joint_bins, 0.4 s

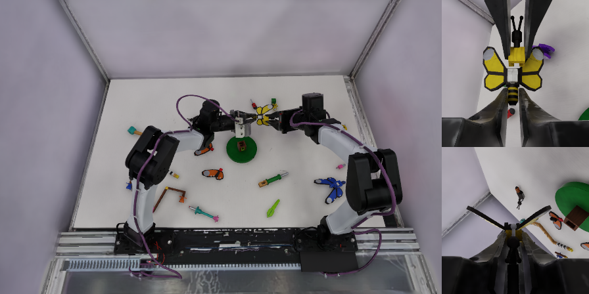R joints 9 94 58 -7 -21 94, 414 -143 147, 61 48 -63, -71 -4 -71, 17. L joints -33 122 71 41 46 53, 423 -83 140, 19 -97 -12, -71 -5 -71, 12. Camera -150 17 968, 48 2 -88, -1 -100 -3

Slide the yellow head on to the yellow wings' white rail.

128 128 128 129 128 128 0 128 128 128 128 128 128 0
